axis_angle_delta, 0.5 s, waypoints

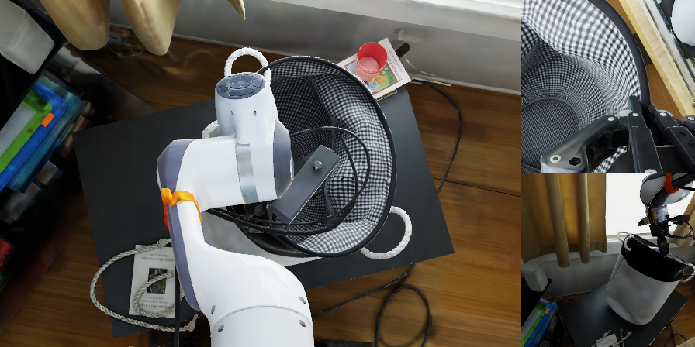R 374 24 539, -49 -17 -85, -78 52 34, 8. Camera 289 31 1683, 15 2 -99, 8 -100 0

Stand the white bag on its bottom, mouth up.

position: 1.3 5.6 -4.2; rotation: -0.94 -0.35 -0.06 15.0; gripper: 0.0
